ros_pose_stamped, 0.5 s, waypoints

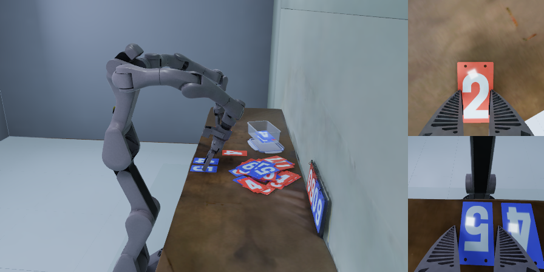R 365 -21 23, -43 -2 -90, -2 100 -1, 86. L 411 627 17, 1 0 -100, -54 -84 0, 59. Camera 535 -1768 830, -9 93 -34, 99 10 0
right_pose: {position: {x: 0.3651, y: -0.0214, z: 0.0233}, orientation: {x: 0.008, y: -0.976, z: 0.007, w: 0.220}}
right_gripper: {position: 0.0858}
left_pose: {position: {x: 0.4112, y: 0.6266, z: 0.0166}, orientation: {x: 0.959, y: -0.283, z: 0.004, w: 0.000}}
left_gripper: {position: 0.0592}

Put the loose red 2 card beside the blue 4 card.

right_pose: {position: {x: 0.3651, y: -0.0213, z: 0.0233}, orientation: {x: 0.008, y: -0.976, z: 0.008, w: 0.219}}
right_gripper: {position: 0.0875}
left_pose: {position: {x: 0.4094, y: 0.6265, z: 0.0155}, orientation: {x: 0.959, y: -0.283, z: 0.001, w: 0.001}}
left_gripper: {position: 0.0492}
